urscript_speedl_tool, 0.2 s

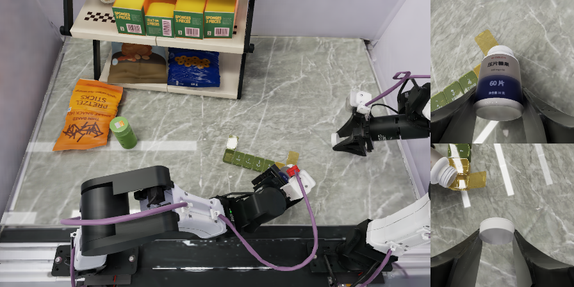R 332 642 335, -79 58 20, 25 1 97, 38. L 185 690 238, 67 33 67, 64 19 -74, 50. Camera 755, 1 89 45, 100 -2 0

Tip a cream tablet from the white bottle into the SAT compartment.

speedl(in_tool([0.000, 0.000, 0.000, 0.00, 0.00, 0.00]), a=5) # right
rq_move(255) # right
speedl(in_tool([0.008, 0.017, -0.005, -0.02, -0.15, 0.13]), a=5) # left
rq_move(231) # left
